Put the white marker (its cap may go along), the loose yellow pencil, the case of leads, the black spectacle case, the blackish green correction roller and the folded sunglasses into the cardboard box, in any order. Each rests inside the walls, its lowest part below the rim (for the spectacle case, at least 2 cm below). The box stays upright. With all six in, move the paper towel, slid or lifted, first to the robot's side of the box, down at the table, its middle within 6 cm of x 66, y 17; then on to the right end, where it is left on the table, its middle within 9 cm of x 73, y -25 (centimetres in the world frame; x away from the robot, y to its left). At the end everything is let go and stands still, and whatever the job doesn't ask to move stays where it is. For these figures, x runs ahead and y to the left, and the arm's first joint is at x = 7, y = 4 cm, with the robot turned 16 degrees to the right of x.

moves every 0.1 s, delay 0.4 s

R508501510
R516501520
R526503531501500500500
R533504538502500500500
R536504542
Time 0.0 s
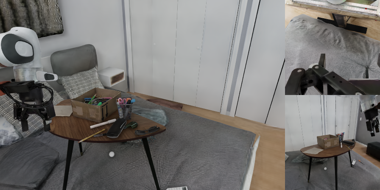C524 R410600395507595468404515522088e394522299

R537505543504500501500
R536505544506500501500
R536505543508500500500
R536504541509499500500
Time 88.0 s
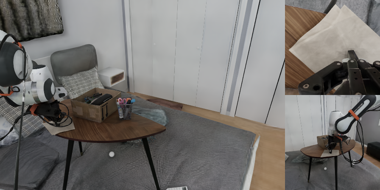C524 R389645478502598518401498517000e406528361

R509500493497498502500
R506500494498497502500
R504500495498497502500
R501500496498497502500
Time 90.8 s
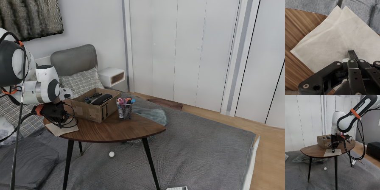C524 R395645474499599515401496515000e408527358

R546504471496500500500
R547504472496500499500
R548504474496500499500
R549504476496500500500
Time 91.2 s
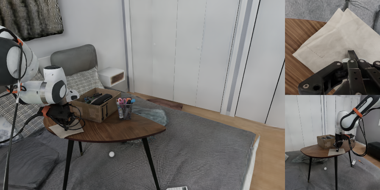C524 R405645467497599512401495515000e410525354

R550504479496500500500
R551504482497500500500
R552504487497500500500
R552504491497500500500
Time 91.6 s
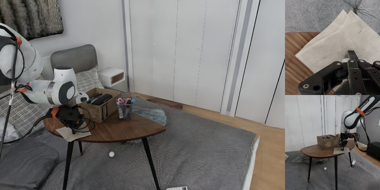C524 R417645460496600508401495515000e412523350

R552504495497500500500
R553504502497500500500
R555503509
R555503516498500500500
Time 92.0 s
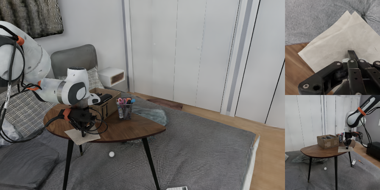C524 R431645454495600503401495515000e415523349

R556503521
R556503525
R557504528
R557504530
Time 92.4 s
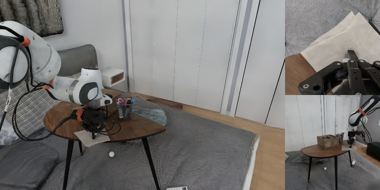C524 R445645450494600499401494515000e418524349

R558504531501500497500
R558504531501500497500
R559504532501500496500
R560504533501500496500
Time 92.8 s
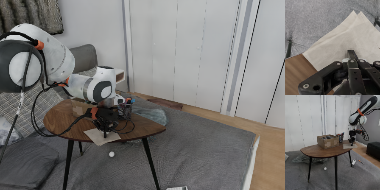C524 R458645452492600498401492515000e424527354

R560504534500499496500
R561504534500499496500
R562504535500499495500
R559504534500500495500
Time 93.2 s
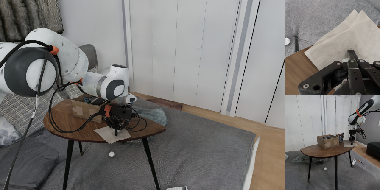C524 R471645457491600498402491515000e430531359

R549504530500500495500
R544504527500500494500
R540504525500500494500
R538503523500500494500
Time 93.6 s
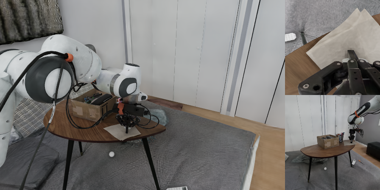C524 R484645462490599498402490515000e436537365

R536503521500499494500
R534503520500499494500
R531503518500500494500
R529503517500500494500
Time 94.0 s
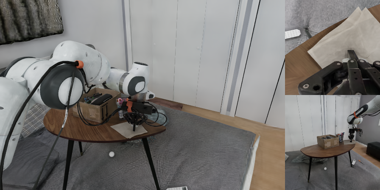C524 R492645467489599498402490515000e440543369

R528503516500500493500
R528503515500500493500
R527503514500500493500
R524503512500500494500
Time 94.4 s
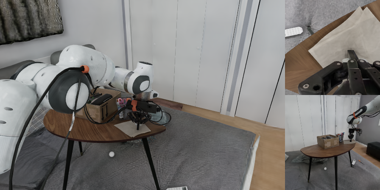C524 R497645469489599498402489515000e443547372

R521503511500500494500
R520503510500500494500
R518503510500500493500
R518503509500500493500
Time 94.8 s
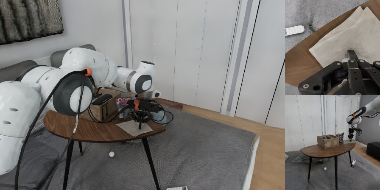C524 R500645471489599498402489515000e444549374

R515503508500500494500
R510503507501501496500
R508503506501501496500
R507502505501501497500
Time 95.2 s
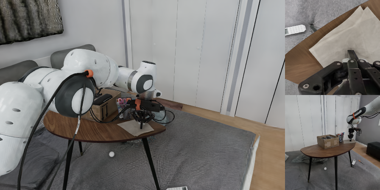C524 R502645472490600498401491514000e445551374

R506502505501501497500
R504502505
R502502504
R501502502
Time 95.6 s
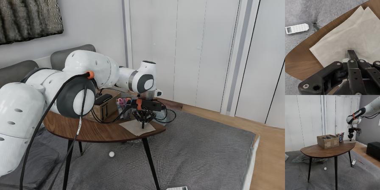C524 R504645472492600498401493514000e446552375

R500502502
R500502501
R499502501
R499502501
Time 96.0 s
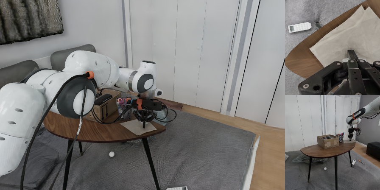C524 R505645473494600498401495514000e445552375

R499502501
R499502501
R499502501
R499502501
R499502501
R499500501
R499498501
R499476498500501500540
R499453496500501500540
R497433489500500500540
R493418480499500501536
R490432479499500501527
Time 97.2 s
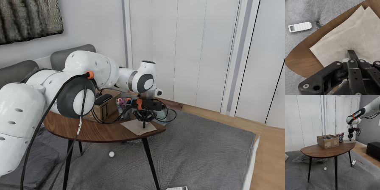C524 R505645473495600499401495514002e445552375

R487432471499500502517
R486434464498500502507
R486449467498500503500
R486463473498499503500
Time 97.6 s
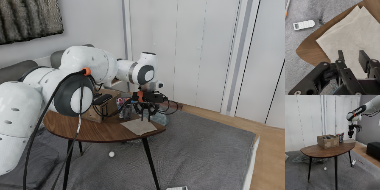C524 R507632473497600500401497515037e444549374

R486478479499499503500
R486487483499498503500
R487489485499498503500
R488488486499498503500
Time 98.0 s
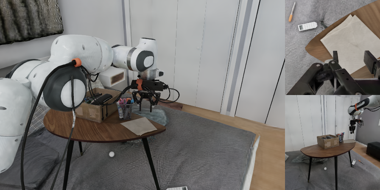C524 R507617469497600500401497516050e442544369

R489486488
R491487492
R493492496
R496497499
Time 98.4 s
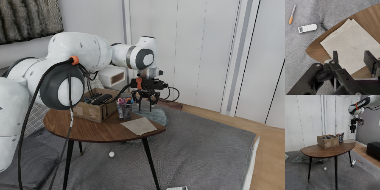C524 R506616466497600498401497516050e441542368

R498502501
R499503503
R500503504
R501501504
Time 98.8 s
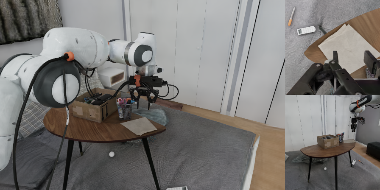C524 R504612463495600498401496514050e440539365

R502501504
R502501504
R502501504
R502501504
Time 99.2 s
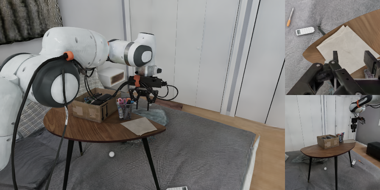C524 R503613463494600498401495514050e440539365

R503501503
R503500503
R503500503
R502499503
R501500502
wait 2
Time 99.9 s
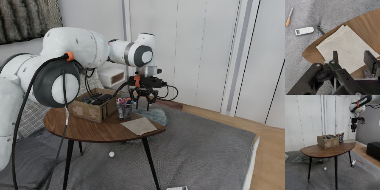C524 R503613463494600498401494514050e440539365

hold
hold
hold
hold
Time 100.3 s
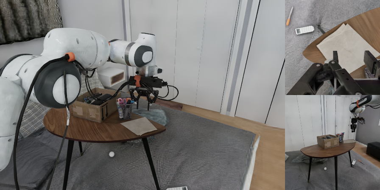C524 R503613464494600498401495514050e440540366

hold
hold
hold
hold
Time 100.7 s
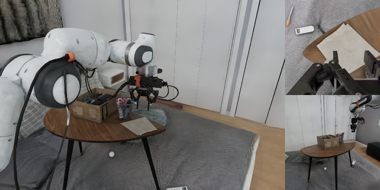C524 R503613464494600498401495514050e440540366

hold
hold
hold
